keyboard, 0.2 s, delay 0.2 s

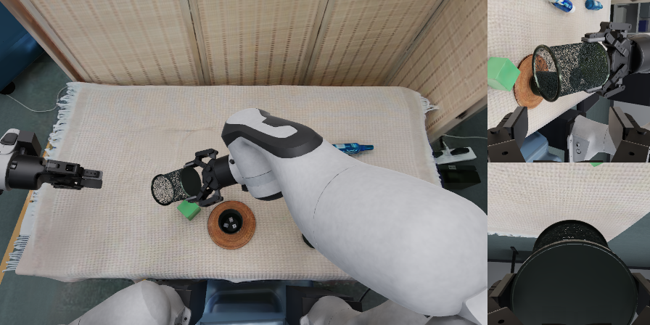R -155 669 211, -87 48 -10, 14 4 -99, 82. L -363 596 197, 89 46 2, 46 -89 2, 62. Camera 876, -1 93 37, 100 1 0

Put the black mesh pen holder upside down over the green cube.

R> a11 f7 s6 i2 q1 l8 x40 L> a27 s11 k1 q1 j8 z23
